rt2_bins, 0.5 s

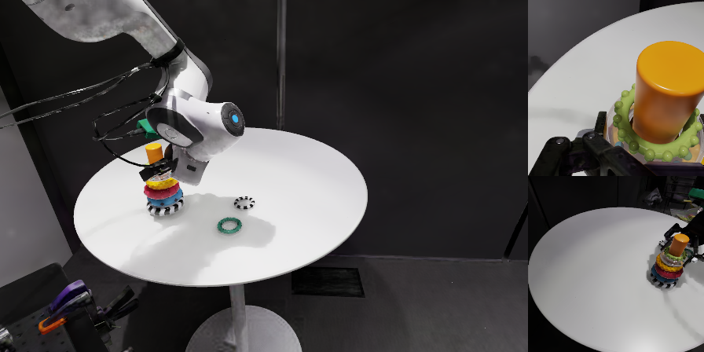R 474 239 115, -17 80 -58, 98 18 -3, 83. Camera 170 -488 518, 60 62 -50, 71 -70 -1

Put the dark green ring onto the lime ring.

0 128 128 128 128 128 128 0
